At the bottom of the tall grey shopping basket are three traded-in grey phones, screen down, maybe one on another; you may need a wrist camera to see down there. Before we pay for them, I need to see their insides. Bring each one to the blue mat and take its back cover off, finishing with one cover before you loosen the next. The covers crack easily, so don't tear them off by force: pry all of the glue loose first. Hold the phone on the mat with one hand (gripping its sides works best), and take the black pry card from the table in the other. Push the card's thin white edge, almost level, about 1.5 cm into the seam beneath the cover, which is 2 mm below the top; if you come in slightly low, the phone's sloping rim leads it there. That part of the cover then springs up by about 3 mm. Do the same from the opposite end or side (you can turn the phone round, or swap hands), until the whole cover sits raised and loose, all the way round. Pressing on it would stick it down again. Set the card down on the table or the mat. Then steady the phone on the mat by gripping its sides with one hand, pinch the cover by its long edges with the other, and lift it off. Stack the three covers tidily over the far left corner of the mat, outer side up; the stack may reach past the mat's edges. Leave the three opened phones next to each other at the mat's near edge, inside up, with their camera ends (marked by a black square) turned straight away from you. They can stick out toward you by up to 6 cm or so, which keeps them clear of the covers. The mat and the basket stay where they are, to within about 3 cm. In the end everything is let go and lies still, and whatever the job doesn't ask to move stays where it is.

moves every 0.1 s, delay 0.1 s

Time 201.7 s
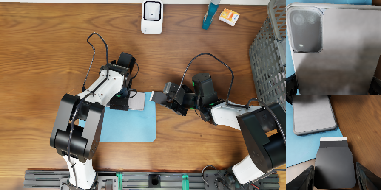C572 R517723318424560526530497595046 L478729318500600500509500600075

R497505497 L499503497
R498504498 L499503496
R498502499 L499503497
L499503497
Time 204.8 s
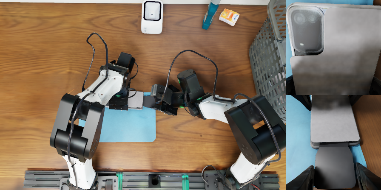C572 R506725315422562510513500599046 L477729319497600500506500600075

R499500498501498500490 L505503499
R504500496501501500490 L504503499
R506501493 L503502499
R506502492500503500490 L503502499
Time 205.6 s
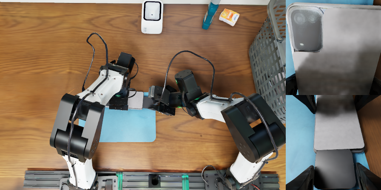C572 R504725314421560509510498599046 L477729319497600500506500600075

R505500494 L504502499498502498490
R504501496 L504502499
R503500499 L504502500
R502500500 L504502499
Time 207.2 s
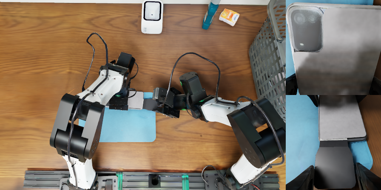C572 R510725312422562510513500599046 L477729319497600500506500600075

R526498505501502504490 L502502498498502498490
R525493509501502506490 L502502499499502498490
R524490509501502507490 L502502499499502498490
R523489509501502508490 L502502498498502498490
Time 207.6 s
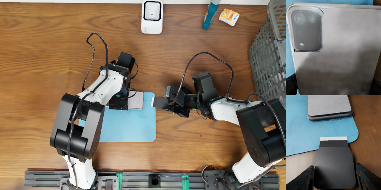C572 R520726315424563515520501598046 L477729319497600500506500600075

R521489508502502508490 L502502498498502498490
R513490504502500508490 L502502499499502498490
R510493503502499507490 L502502499499502498490
R509494503502498507490 L502502498498502498490
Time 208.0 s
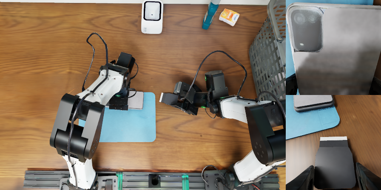C572 R527726318423561520526502597046 L477729319497600500506500600075

R509495503502499506490 L502502498498502498490
R505499501501498506490 L502502499499502498490
R501503498500497505490 L502502499499502498490
R499505498500496505490 L502502498498502498490
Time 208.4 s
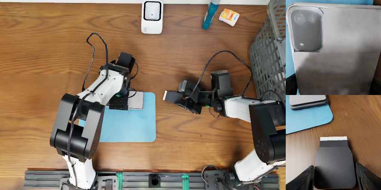C572 R531725319423560522528501596046 L477729319497600500506500600075

R499509497499497505490 L502502498498502498490
R499510497499497505490 L502502499499502498490
R500510496499497504490 L502502499499502498490
R499508496499497504490 L502502498498502498490
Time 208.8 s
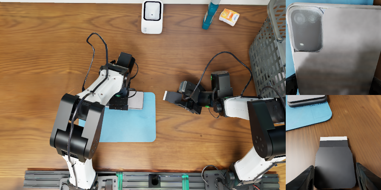C572 R531727320422559522527500596046 L477729319497600500506500600075

R499504497499497504490 L502502498498502498490
R499503497499498504490 L502502499499502498490
R499503497499498504490 L502502499499502498490
R499503496499498504490 L502502498498502498490
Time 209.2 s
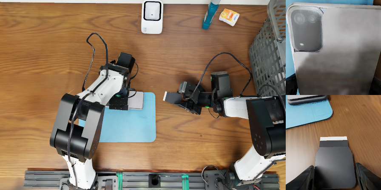C572 R531728320422559522527500596046 L477729319497600500506500600075

R499503497499498504490 L502502498498502498490
R499503496498498503490 L502502499499502498490
R499502497 L502502499499502498490
R500502499 L502502498498502498490
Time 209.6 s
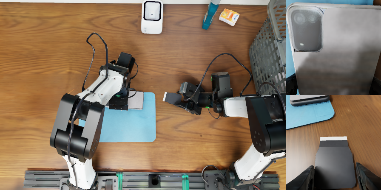C572 R531728319420556520525501597046 L477729319497600500506500600075

L502502498498502498490
L502502499499502498490
L502502499499502498490
L502502498498502498490
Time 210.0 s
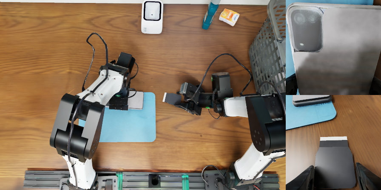C572 R531728319419555520524502597046 L477729319497600500506500600075

L502502498498502498490
L502502499499502498490
L502502499499502498490
L502502498498502498490
L502502498498502498490
R501501501500501499518 L502502498499502498490
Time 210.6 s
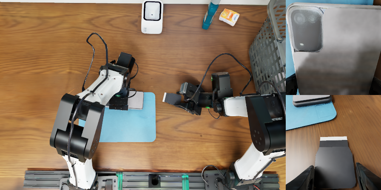C572 R531728319419555519524502597046 L477729319497600500506500600075

R501500501500501499518 L502502499499502498490
R501500501500501499513 L502502498498502498490
R501499501 L502502498498502498490
R500485506505501500500 L502502499499502498490
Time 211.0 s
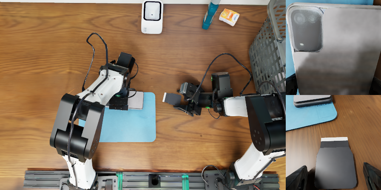C572 R530728318419555519524502597063 L477729319497600500506500600075

R499472511510501500500 L502502499499502498490
R485467510511499500500 L502502498498502498490
R470465508510496501500 L502502498498502498490
R472472505507496502500 L502502499499502498490
R468476505505496502530 L502502499499502498490
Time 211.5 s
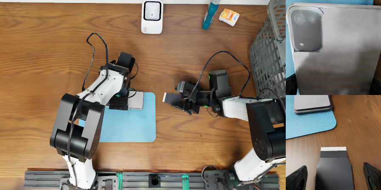C572 R527724319420557520523498597063 L477729319497600500506500600075

R463478505504496502530 L502502498498502498490
R463478505504495503514 L502502498498502498490
R461480504502495502500 L502502499499502498490
R459483502501495502500 L502502499499502498490
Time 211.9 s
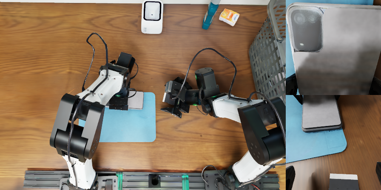C572 R517722318419557516518498598093 L477729319497600500506500600075

R463486500500496502500 L502502498498502498490
R463489498499496501500 L502502498498502498490
R461489499498496501500 L502502499499502498490
R462488499499495501500 L502502499499502498490
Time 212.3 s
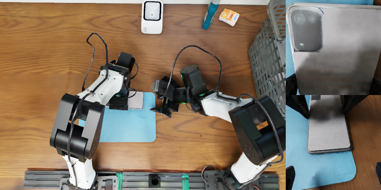C572 R505720317419558510513500599093 L477729319497600500506500600075

R467492500500496502500 L502502498498502498490
R472495501500497502500 L502502498498502498490
R477495501 L502502499499502498490
R481496502502498503500 L502502499499502498490
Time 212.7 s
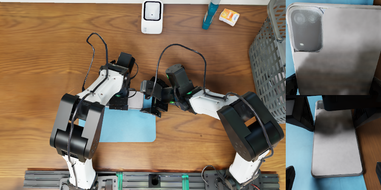C572 R497721316420560505509503600093 L477729319497600500506500600075

R484496503503499503500 L502502498498502498490
R485498503503499503500 L502502498498502498490
R487495503503499503500 L502502499499502498490
R488493503503499503500 L502502499499502498490
